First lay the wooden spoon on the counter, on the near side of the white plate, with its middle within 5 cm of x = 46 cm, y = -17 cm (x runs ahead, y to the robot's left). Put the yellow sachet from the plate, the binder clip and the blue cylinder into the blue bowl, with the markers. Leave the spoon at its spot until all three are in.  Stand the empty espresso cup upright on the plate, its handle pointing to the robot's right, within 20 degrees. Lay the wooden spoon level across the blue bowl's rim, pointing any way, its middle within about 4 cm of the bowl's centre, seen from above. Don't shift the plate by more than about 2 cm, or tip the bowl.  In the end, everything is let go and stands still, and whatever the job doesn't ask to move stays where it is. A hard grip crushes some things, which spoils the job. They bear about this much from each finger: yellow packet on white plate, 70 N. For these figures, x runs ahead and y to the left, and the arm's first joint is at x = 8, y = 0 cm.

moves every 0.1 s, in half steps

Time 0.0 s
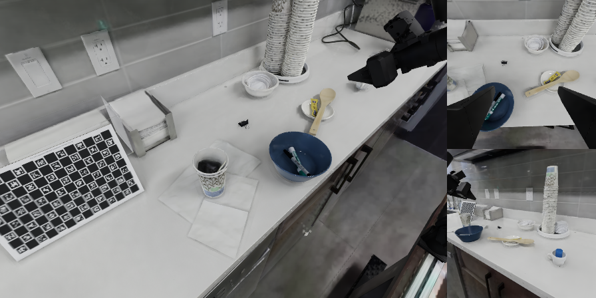C546 R583570384451561563577496564086

R502510510496506501500
R505520519490512500500
R508544541480528501491
R512562559472542503491
R517580578468554504491
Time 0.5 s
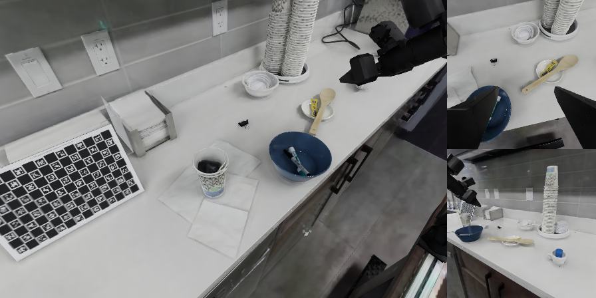C546 R586581393465570562589505545073

R518590586466560504492
R517596590468564504490
R517594590470564503494
R519592590473564500488
R519592590475564500495
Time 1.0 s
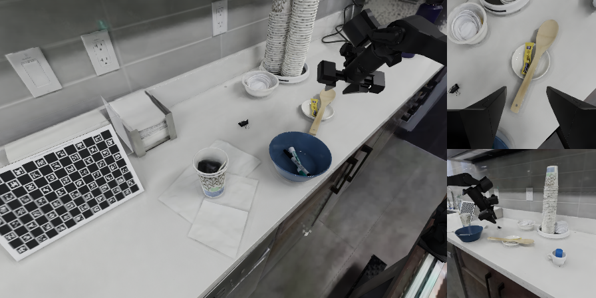C546 R592605414498585552599510489050

R519582580481558498490
R515574572483550498500
R512550551489536498495
R507532531496522499500
R501512514500510498500
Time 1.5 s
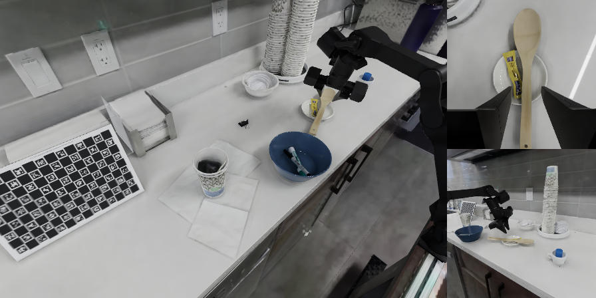C546 R595620426516590541590505456041

R499502504
hold
hold
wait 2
R503510505
R505518511498500500500
